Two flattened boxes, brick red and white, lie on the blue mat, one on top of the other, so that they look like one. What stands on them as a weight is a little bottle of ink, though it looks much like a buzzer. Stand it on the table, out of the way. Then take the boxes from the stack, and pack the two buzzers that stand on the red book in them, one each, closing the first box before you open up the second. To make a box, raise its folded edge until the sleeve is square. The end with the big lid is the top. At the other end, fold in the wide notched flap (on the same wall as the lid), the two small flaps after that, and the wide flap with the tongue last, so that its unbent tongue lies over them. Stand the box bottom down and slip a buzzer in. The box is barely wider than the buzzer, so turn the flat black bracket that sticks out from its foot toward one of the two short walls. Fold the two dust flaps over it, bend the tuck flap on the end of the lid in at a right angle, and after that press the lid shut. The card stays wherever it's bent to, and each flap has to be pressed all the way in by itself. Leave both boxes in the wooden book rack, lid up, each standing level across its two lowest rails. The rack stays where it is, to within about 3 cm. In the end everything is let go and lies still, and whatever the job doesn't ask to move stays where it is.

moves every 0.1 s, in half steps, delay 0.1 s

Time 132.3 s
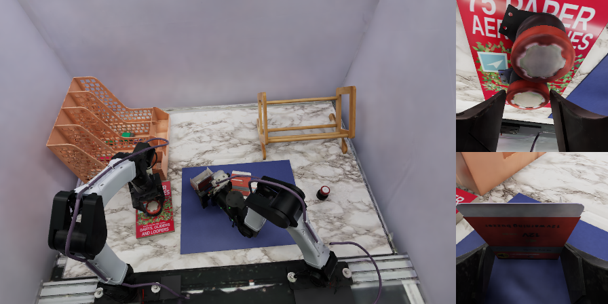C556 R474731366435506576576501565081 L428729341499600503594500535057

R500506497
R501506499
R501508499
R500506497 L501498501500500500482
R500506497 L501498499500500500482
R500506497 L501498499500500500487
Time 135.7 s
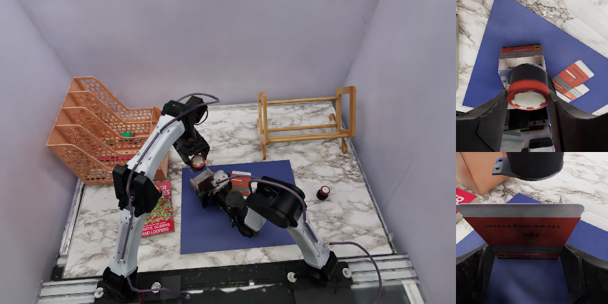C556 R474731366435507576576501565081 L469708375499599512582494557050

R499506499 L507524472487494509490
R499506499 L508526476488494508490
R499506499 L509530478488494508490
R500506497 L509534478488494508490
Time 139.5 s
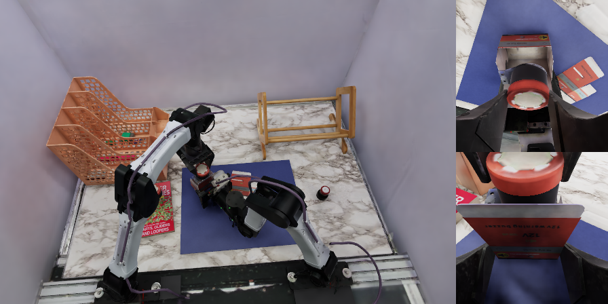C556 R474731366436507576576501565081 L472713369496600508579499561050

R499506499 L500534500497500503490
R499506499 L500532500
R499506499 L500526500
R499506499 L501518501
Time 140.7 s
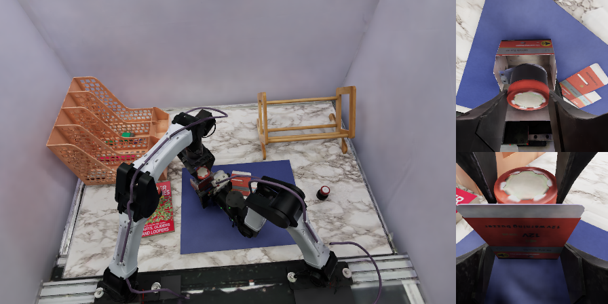C556 R474731366436507576576501565081 L472717369495600507580500560050

R499506499 L500504500
R499506499 L500504500
R499506499 L500504500
R499506499 L500504500
R499506499 L500504500
R499506499
R499506499 L500504500
R499506499
R499506499
R499506499
R499506499
R499506499
R499506499
R499506499
R499506499
R499506499
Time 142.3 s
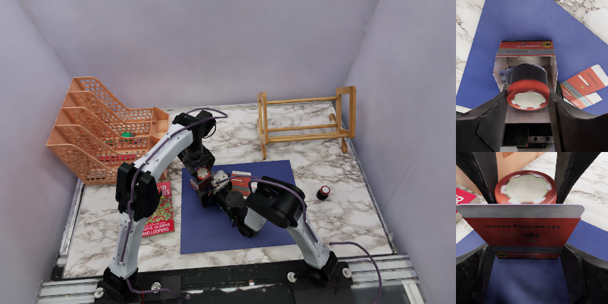C556 R474731366436507576576501565081 L472718369494600506580501560050

R499506499
R499506499 L501498499
R499506499
R499506499 L500504497497500500490
R499506499 L500510497
R499506499 L500516497494500503490
R499506499 L500520497494500503490
R499506499 L500524497494500503490
R499506499 L501516499
R499506499 L501512499497500500490
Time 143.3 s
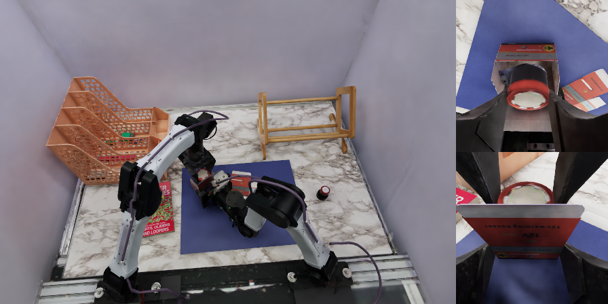C556 R474731366436507576576501565081 L472721368493600504580503560050

R499506499 L500516497496500501490
R499506499 L499522496494500503490
R499506499 L500520497494500503490
R499506499 L500522497494500503490
R499506499 L500520497
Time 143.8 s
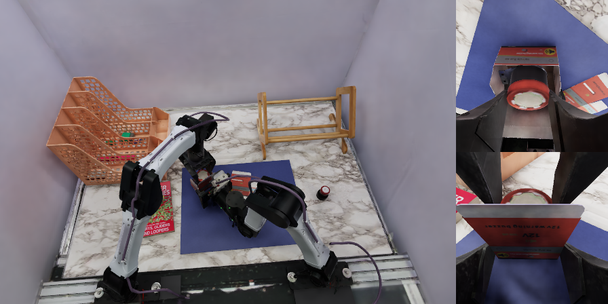C556 R474731366436507576576501565081 L471723368492600502580505560050

R499506499 L500516497496500501490
R499506499 L501512499499500499490
R499506499 L501512499501500499490
R499506499 L500512500504500496490
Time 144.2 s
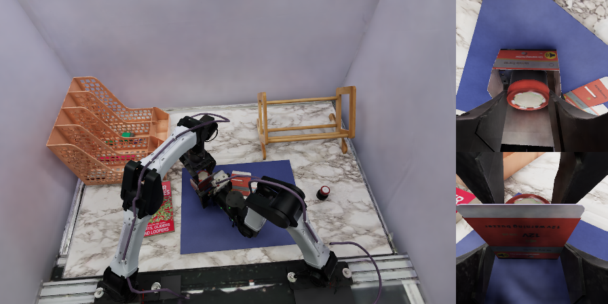C556 R474731366436507576576501565081 L472725369492600502580506560050

R499506499 L500514497504500496490
R499506499 L499510499504500496490
R499506499 L501502501507500493490
R499506499 L501496501507500493490
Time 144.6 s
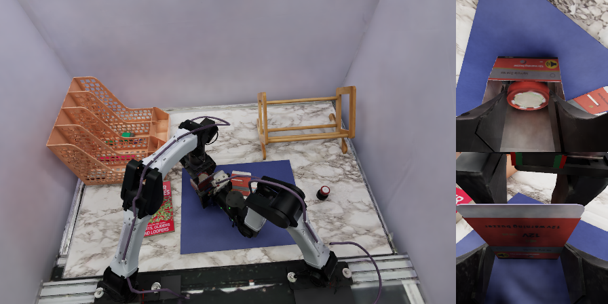C556 R474731366436507576576500565081 L471729369491600502579506560050

R499506499 L501498499507500493490
R499506499 L501500499506500495490
R499506499 L501498499506500495490
R499506499 L501504501506500495490
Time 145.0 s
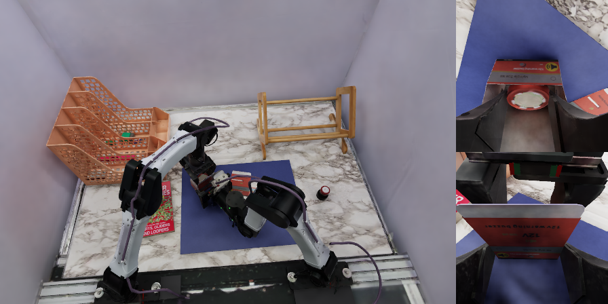C556 R474731366436507576576500565081 L471730369492600504579504561050

R499506499 L501510501506500495490
R499506499 L501512501504500496490
R499506499 L501512501
R499506499 L501510501
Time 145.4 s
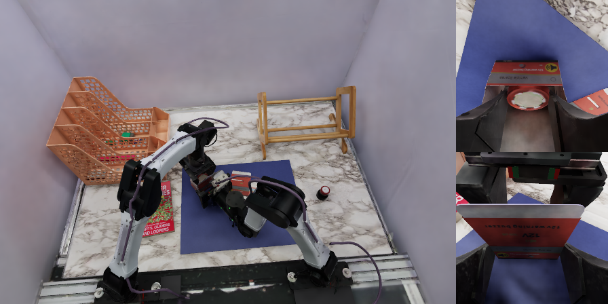C556 R474732366436507576576500565081 L471731369493600505579503561050

R499506499 L501508501
R499506499 L501508501
R499506499 L501508501
R499506499 L501508499
R499506499 L501506501
R499506499 L501506501
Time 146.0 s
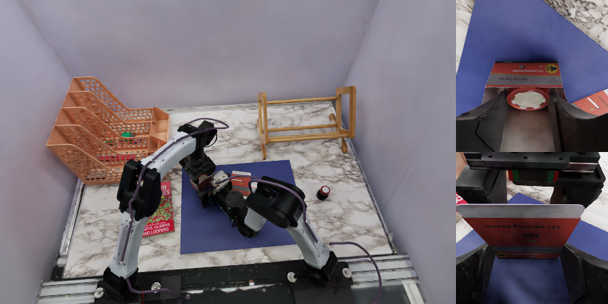C556 R474732366436507576576500565081 L471731369493600505579502561050

R499506499 L500504500
R499506499 L500504500
R499506499 L503504500502500496514
R499506499 L503504500500500497510
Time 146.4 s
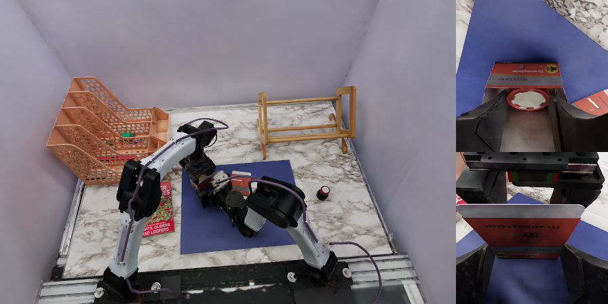C556 R474732366436507576576500565081 L471731369493600506579502561050

R499506499 L503504500500500497508
R496506496 L503500503
R496506496 L503500503
R496506496 L503498503
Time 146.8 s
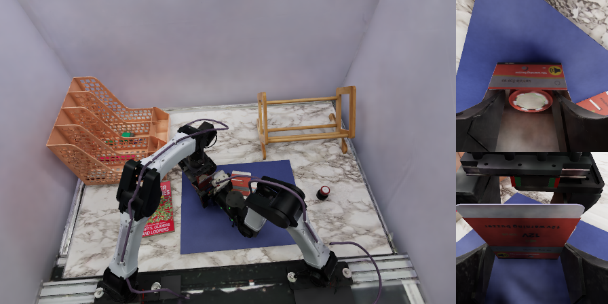C556 R474732366436507577577500564081 L471732368493600505579502561059

R496506496 L503496503
R496506496 L503494503
R496506496 L503474503
R495506494 L501452501
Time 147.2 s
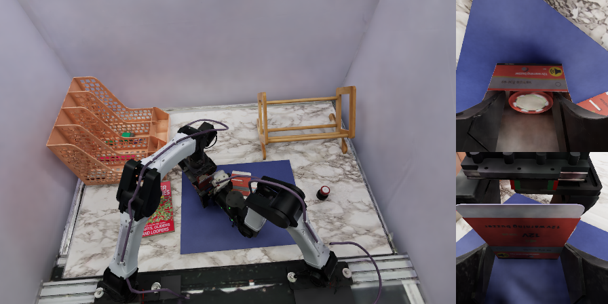C556 R474732366437507577577500563081 L471733368493600505580502561058

R495506494 L496434504
R495506494 L488420508
R495506494 L487414504
R495506494 L486418497
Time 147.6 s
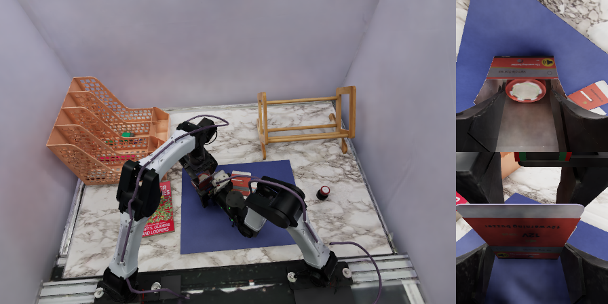C556 R475732366437507577578500563081 L473727370496600508580499560058

R493506493 L482438492
R493506493497494500490 L482462487494500505500
R493506493497494500490 L478484479490500507500
R493506493497494500490 L477490481488500508500
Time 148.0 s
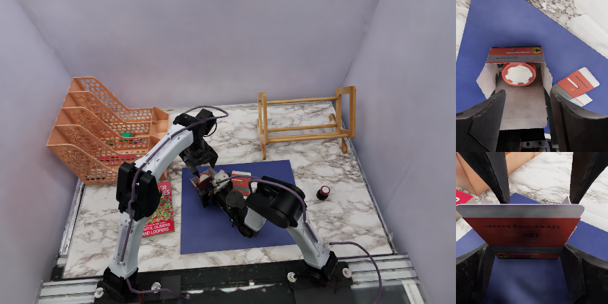C556 R475732366437507578578500563081 L474719372498599511580495560058

R493506493497494500490 L478490482490500507500
R493506493497494500490 L479490484491500505500
R493506493497494500490 L482492489494500505500
R493506493497494500490 L486494491494500505500
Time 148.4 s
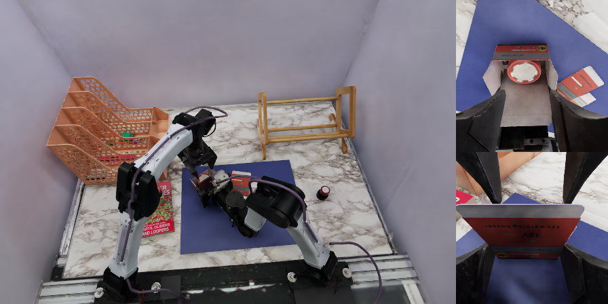C556 R475732366437507578578500563081 L472718371497600508580498561058

R493506493497494500490 L492494494
R493506493497494500490 L497500497
R493506493497494500490 L497508497
R493506493497494500490 L499510499
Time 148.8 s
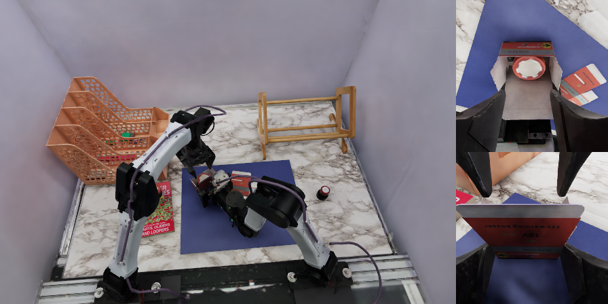C556 R475732366437507578578500563081 L471716370496600507580499561058

R493506493497494500490 L499510501
R493506493497494500490 L499510501
R493506493497494500490 L499510501
R493506493497494500490 L499506501
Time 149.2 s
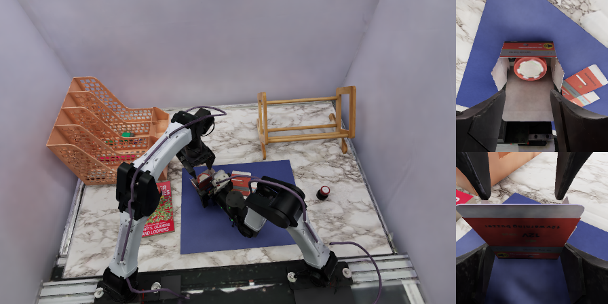C556 R475732366437507578578500563081 L471717370495600506580500561058

R493506493
R493506493497494500490
R493506493497494500490 L526500517506502489481
R493506493497494500490 L554498532512502478481
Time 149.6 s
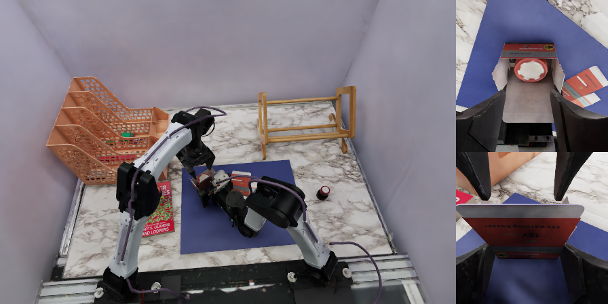C556 R475732366437507578578500563081 L471717370495600506580500561056

R493506493497494500490 L554498532512502478486
R493506493497494500490 L568492541515500472479
R493506493497494500490 L575484545517498471480
R493506493497494500490 L582480550518498467466
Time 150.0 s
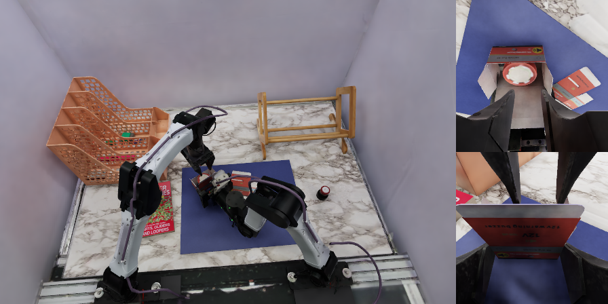C556 R475732366437507578578500563081 L474719373500600509580495560028

R493506493497494500490 L586484551520498465479
R493506493497494500490 L561514531514498471488
R493506493497494500490 L539538516511498479500
R493506493497494500490 L527536505508498485500
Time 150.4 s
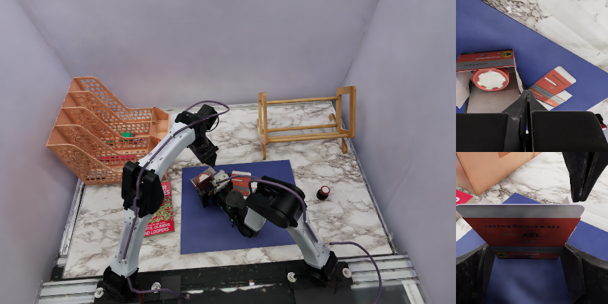C556 R475732366437507578578500563081 L481721379509598516578483560000

R493506493497494500490 L523506504508498485500
R495506494 L524466511512500486500
R493506493 L521458508512500486500
R493506493 L502456496510502488500
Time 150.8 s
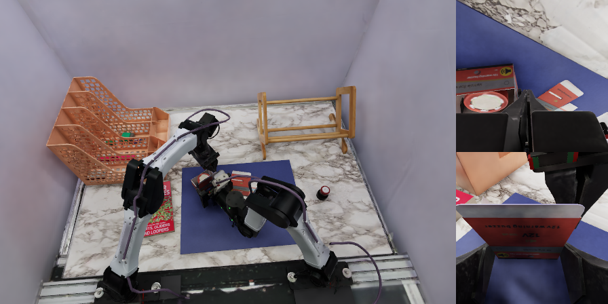C556 R475732366437507577578500563081 L481729379510598514578483561000

R493506493 L482456487512502489500
R493506493 L466458475510502490500
R495506494 L461462473509504492500
R495506494 L469472485507502493500
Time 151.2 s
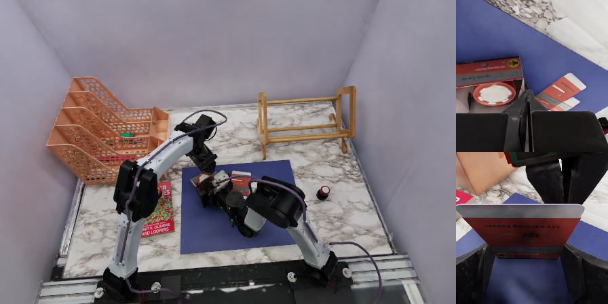C556 R475732366437507577578500563081 L479726376513598518577479560000

R495506494 L478482491
R495506494 L489490494
R495506494 L497490497
R495506494 L500504497500504497500
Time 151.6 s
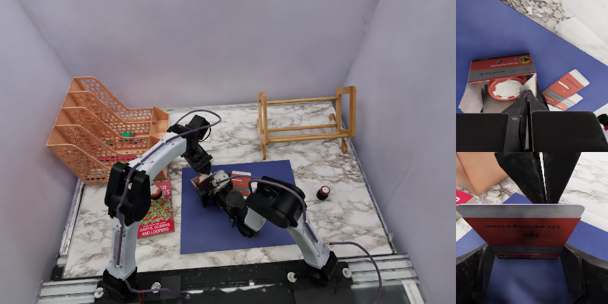C556 R475732366437507577578500563081 L476725374513597518577478560000

R493506493 L501516499
R493504493 L501530499500502497500
R495506494 L500540500499500499500
R495504494 L501530501
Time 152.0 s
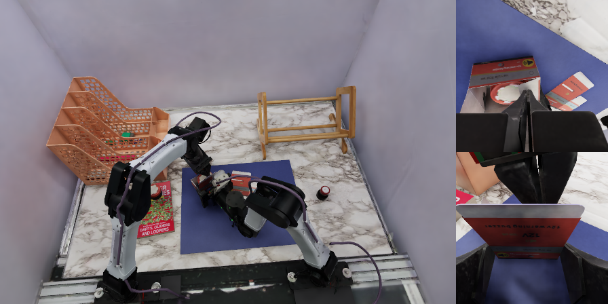C556 R475732366437507577578500563081 L476727373513598518578479559000

R493506493 L503528503
R495506494 L503526503
R493506493 L501526501
R495506494 L492492491501504499500
R495506494 L482460478501510499500
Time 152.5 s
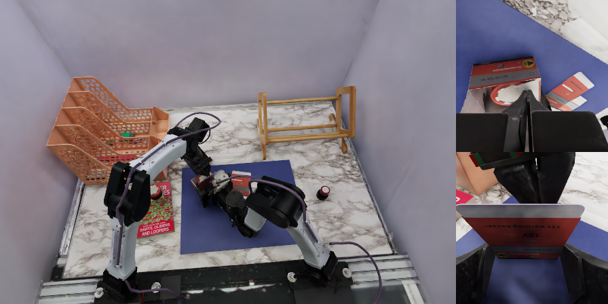C556 R475732366437507577578500563081 L476728373514597518578478559000

R495506494 L471434472512520495500
R495506494 L462412467520528489500
R493506493 L445422458525530488500
R495504494 L439442458527532488500
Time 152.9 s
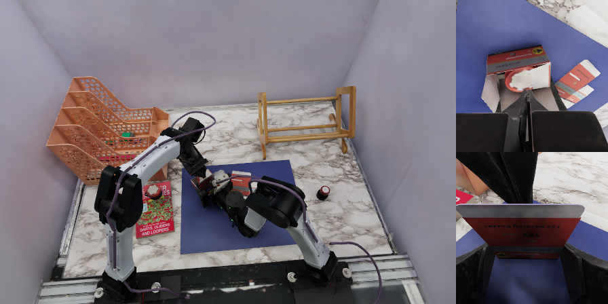C556 R475732366437507577578500563081 L471721369516597521582475552000

R495506494 L456472470522526491500
R495506494 L460498472520526492500
R493506493 L460510474520528492500
R493506493 L473540479513522493500
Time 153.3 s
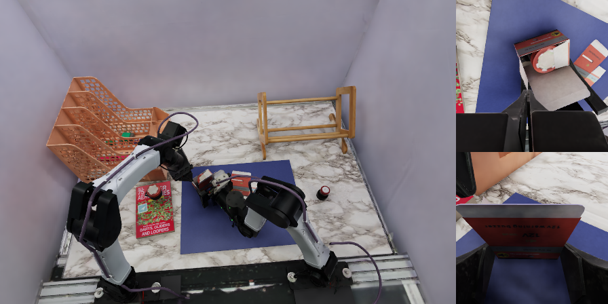C556 R475732366437507577578500563081 L461717362521594527586469540000

R495506494 L489554497509514495500
R495506494 L512558516507510493500
R495506494 L518544516505508493500
R495506494 L515532513503506494500
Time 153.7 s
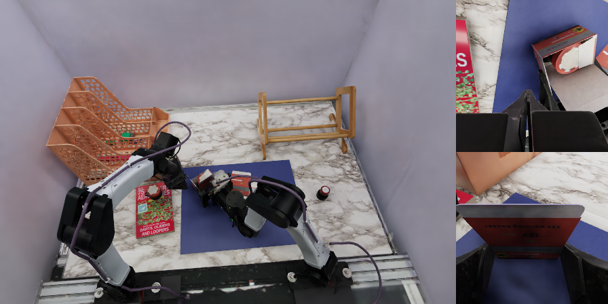C556 R475732366437507577578500563081 L457723359523593528588468535000

R493506493 L514518509502504496500
R495506494 L512514508
R495506494 L511514503
R493506493 L510514502
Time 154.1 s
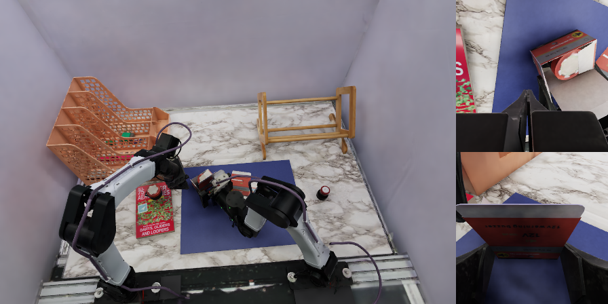C556 R475732366437507577578500563081 L458725360524592530588467533000

R493506493 L528500518500502497500
R495506494 L541486530503502497500
R495506494 L548474540506500497500
R493506493 L552462544507498499500
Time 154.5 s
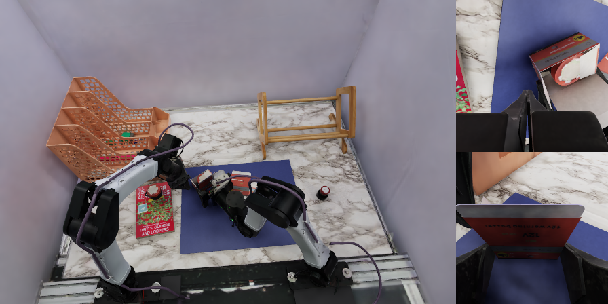C556 R475732366437507577577500563081 L460727361524593528589467533000

R495506494 L547466539504496502500
R493506493 L532478525500494503500
R493506493 L518486513497494503500
R495504494 L504488504497492503500
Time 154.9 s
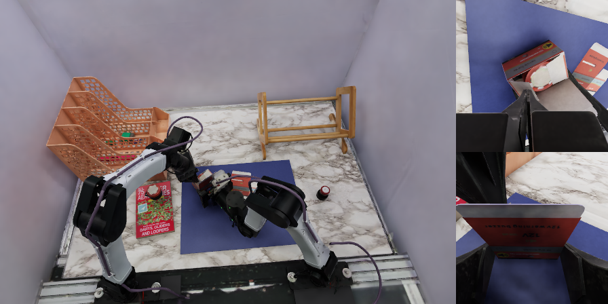C556 R475732366437507577578500563081 L467725366526592530589465530000

R493506493 L501484504500492503500
R493506493 L500494506500494503500
R493506493 L498502504500494503500
R495506494 L499510501
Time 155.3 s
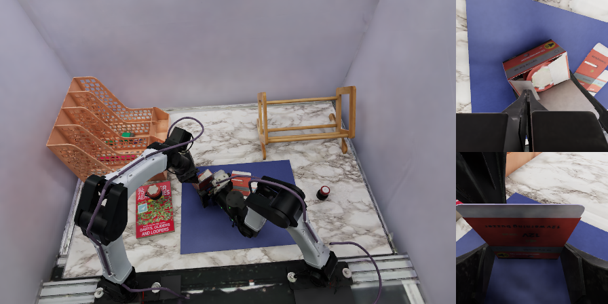C556 R475732366437507577577500563081 L466725366525592529589466532000

R495506494 L499514501
R493506493 L497520500
R493506493 L494524500
R493506493 L490528501
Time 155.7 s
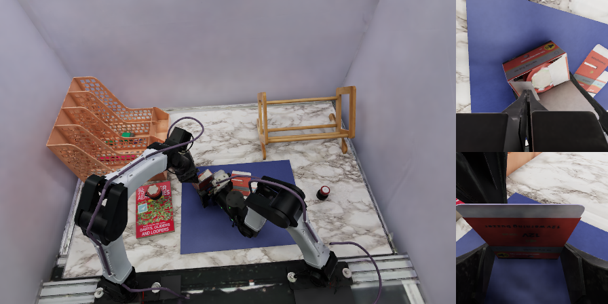C556 R475732366437507577577500563081 L467726366525592530588466532000

R495506494 L489530502
R495504494 L490524504
R495504494 L493520501
R493506493 L493520501
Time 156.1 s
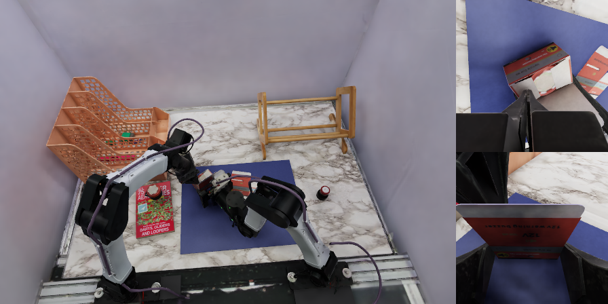C556 R475732366437507577577500563081 L467727366525592530588466532000

R493506493 L492520500
R495506494 L492520500
R493506493 L492518500
R493506493 L492518500
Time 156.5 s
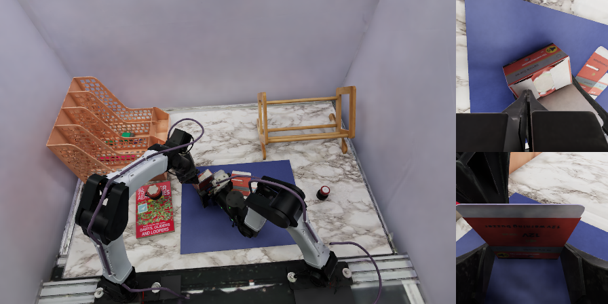C556 R475732366437507577577500563081 L467727367525592530588465532000

R493506493 L492518500
R495506494 L492518500
R495504494 L494488500501504501514
R495504494 L499458501506508500506
R495506494 L501428501510512499505
R493506493 L494426500510512505500
R499492496491496505490 L500404506520526501500
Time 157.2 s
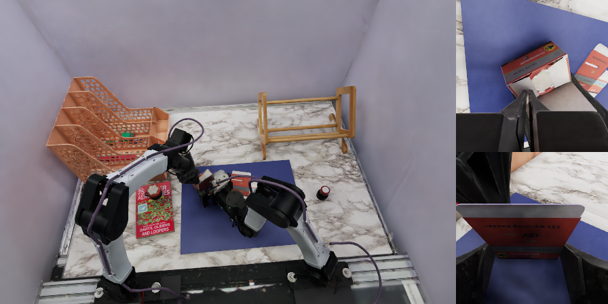C556 R475732366437507577577500563081 L467726366526592529589465530003

R504478496485496511490 L504390510528538498505
R506466497481496515490 L505378509533550497507
R507458499479496519490 L507372510536554494506
R497446500482496522490 L505376509536558494507
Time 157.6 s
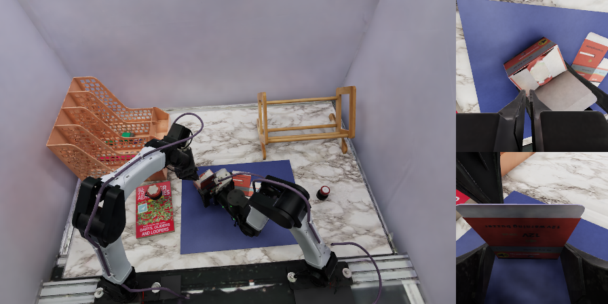C556 R476731366437510577578504563081 L467719367529590532593465514007

R493438501485496525490 L503384506534558496505
R487426501488494528490 L503394503533558497507
R486414502492494532490 L504398502533558497500
R481402504494494535490 L506400500533560497507
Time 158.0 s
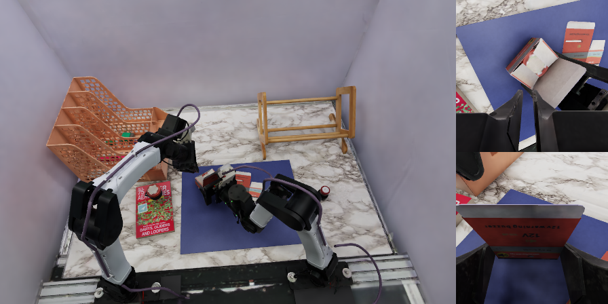C556 R479729366438517577579514560081 L467710369538586534593465487014

R479392503499494537490 L506400497533560497505
R472386502503494538490 L507400499533560494507
R466382499508494539490 L509406498531560496500
R465384500513492537490 L509406498530560494507
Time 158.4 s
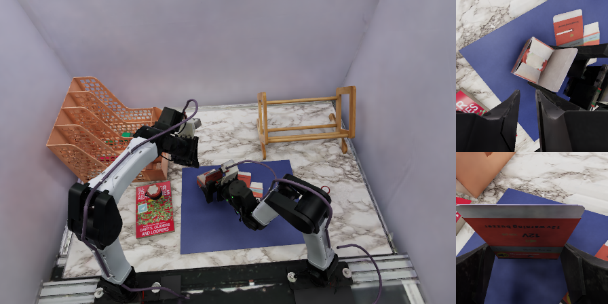C556 R480728366440522577580522556081 L468703371546583532586468460022

R463384501517492536490 L510406496530560494505
R463386501518492535490 L526412487529548487513
R463386504520492533490 L536426477526536481510
R463386504520492533490 L544438471522526477507
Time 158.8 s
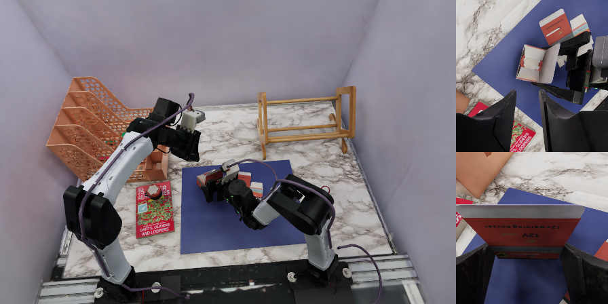C556 R480728366440523577580525555081 L469694372554578531574474438033

R463386504521492532490 L538438473522518477500
R464388506523492533490 L540444479525514480500
R467396509523492531490 L542452483525510483500
R471412510522494526490 L540462487525508485500
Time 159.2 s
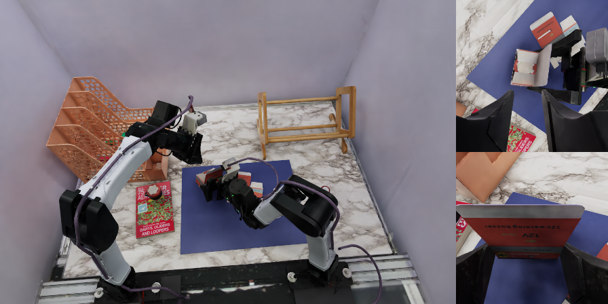C556 R479724366439521576578527556081 L472693370560573532569473433037

R477430510518496522490 L537466490522506488500
R483444511516498518490 L531464496522502488500
R490458507512500513490 L528462498522500488500
R494470505510500510490 L524462497520498489500
